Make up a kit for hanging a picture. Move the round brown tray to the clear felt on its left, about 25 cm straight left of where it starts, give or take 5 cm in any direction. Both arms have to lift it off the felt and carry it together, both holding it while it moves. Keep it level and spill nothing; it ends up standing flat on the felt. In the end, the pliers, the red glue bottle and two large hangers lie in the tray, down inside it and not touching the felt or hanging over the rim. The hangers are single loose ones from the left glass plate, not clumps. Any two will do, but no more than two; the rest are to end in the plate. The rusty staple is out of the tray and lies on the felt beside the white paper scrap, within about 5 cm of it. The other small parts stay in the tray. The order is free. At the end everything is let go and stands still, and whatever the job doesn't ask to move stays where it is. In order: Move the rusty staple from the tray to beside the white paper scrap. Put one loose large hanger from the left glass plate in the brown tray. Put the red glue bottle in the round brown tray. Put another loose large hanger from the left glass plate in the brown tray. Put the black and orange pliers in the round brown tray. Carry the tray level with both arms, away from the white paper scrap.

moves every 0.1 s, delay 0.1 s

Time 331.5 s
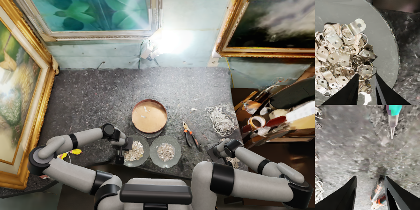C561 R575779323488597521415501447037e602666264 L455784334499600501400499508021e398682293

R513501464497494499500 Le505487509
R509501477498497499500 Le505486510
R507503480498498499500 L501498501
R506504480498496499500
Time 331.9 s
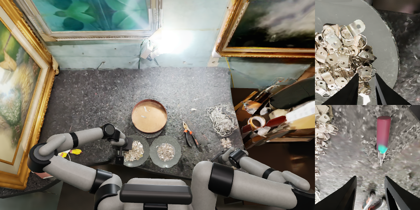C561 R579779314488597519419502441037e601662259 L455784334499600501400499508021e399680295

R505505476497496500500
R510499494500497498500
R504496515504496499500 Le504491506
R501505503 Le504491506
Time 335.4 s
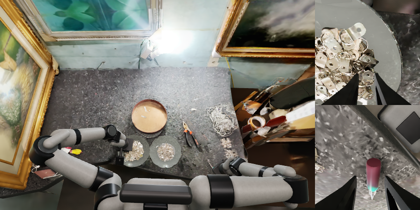C561 R581790305489598514421500439037e598663267 L455787333500600500401499510021e402675300

L499506502
L499506503e505499507
L498507502e506498508
L500500500500500500500
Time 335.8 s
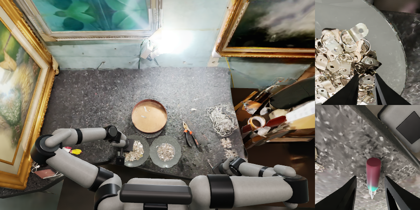C561 R581790305489598514421500439037e598663267 L456788334500600501401500511021e403675301

L500500500
L499500501
L499499501
L499498500
hold
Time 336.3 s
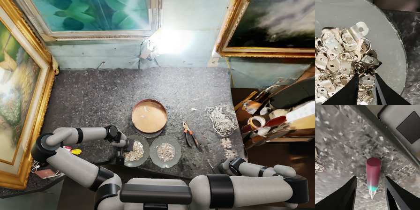C561 R581790305489598514421500439037e598663267 L456787334500600501401500511021e404674302

hold
R500503500
R500505500
R499507499
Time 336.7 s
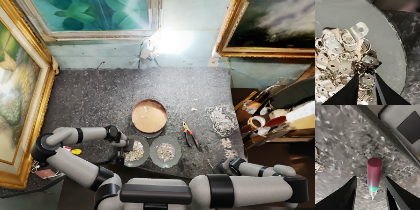C561 R581791305489598514421500439037e598664268 L456787334500600501401500511021e404674301

R499507499
R499504499500501501470 L499500500500500500479
R500501500500501501470 L499500500500500500479
R500501500500500500482 L500500500500501500493
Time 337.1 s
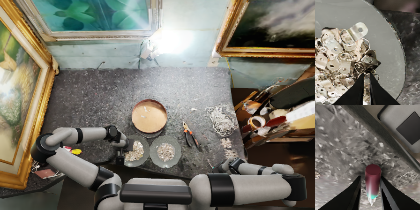C561 R580792304488598514421499439016e598665269 L456787334500600501401500511000e404674301

R500500500500500500491
R500499499500500500491
R500499499500500500491
R500494500 L500495500
R500490500 L500490500
R500481501 L500481500
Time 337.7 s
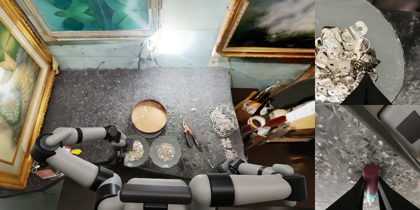C561 R580791306488598515420500439016e598663267 L456786334500600502401500511000e403673301

R500475498 L500475500
R501482498 L500483501
R501493499 L500493502
R500500497
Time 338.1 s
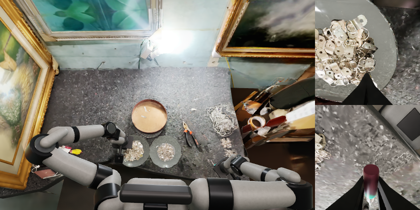C561 R581784306489598516420501440016e597660263 L456779335500600502401500511000e403669299

R499500496 L499500498
R500500496 L499501497
R500500496 L500501497
R500500497
hold
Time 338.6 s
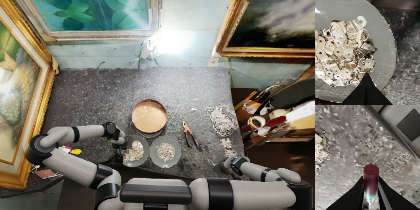C561 R581784306489598515420500439016e597660263 L455779334500600502401500511000e403669299

hold
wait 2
L499505500500499500522
L498509501500498500522
L497510502500498501517
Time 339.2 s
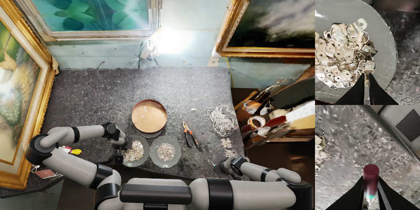C561 R581784305489598515421500439016e597660263 L456781332500600500401500511020e403670299

L498506505
L497504506e498507499
L497505505501498500500e497508498
L497506505
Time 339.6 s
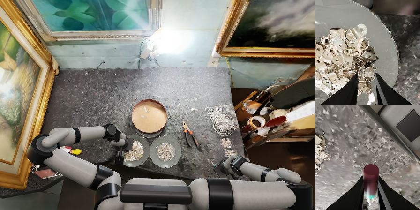C561 R581784305489598515421500439016e597660263 L455783333500600500400500509022e403672299

L497506505
L498506505501499500500
L499505504
L499503504
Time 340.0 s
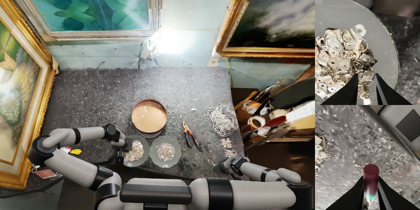C561 R581784305489598515421500439016e597660263 L455785332500600499400500508022e402674299

L499501505
L499500506
L499500506
L499500506
L500500504
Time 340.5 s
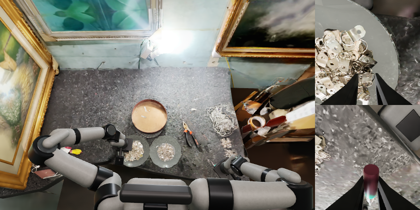C561 R581784305489598515421500439016e597660263 L454785333500600499400500508022e402674299

L500501502
hold
hold
hold
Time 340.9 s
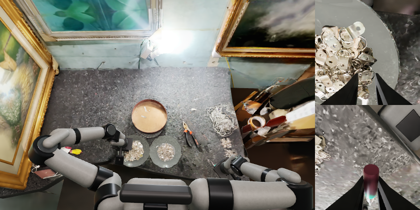C561 R581784305489598515421500439016e597660263 L454785334500600500400500508022e402674300

hold
L500501502
L499502503
L499503502
L500503500
L500503499
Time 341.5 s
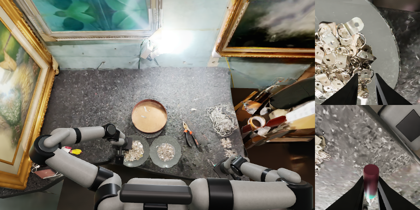C561 R581784305489598515421500439016e597660263 L454786335500600500400500508022e403675300

L500503500
L500503500
L500503500
L500504500e504496505
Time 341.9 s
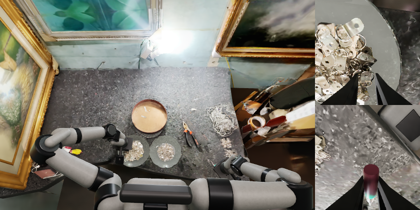C561 R581784305489598515421500439016e597660263 L454787335500600500400500508022e403675301

L500504500e505496506
L498504499
L500500500
hold
